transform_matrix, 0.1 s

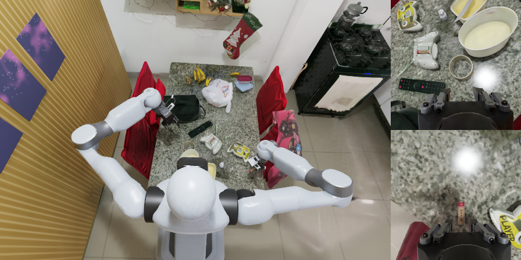R 309 -393 40, 3 -4 -100, 82 57 1, 28. L 483 106 210, -8 -36 -93, -68 70 -21, 44. Camera -154 -4 1306, 50 -1 -86, 2 -100 2
right matrix: -0.565 0.824 0.034 0.309 0.823 0.566 -0.039 -0.393 -0.051 0.006 -0.999 0.040; gripper: 0.028
left matrix: -0.725 -0.684 -0.081 0.483 -0.618 0.698 -0.361 0.106 0.304 -0.212 -0.929 0.210; gripper: 0.044

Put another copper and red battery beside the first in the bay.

right matrix: -0.552 0.833 0.032 0.309 0.832 0.553 -0.048 -0.391 -0.058 0.001 -0.998 0.035
left matrix: -0.725 -0.684 -0.081 0.483 -0.619 0.698 -0.361 0.105 0.303 -0.211 -0.929 0.210; gripper: 0.045
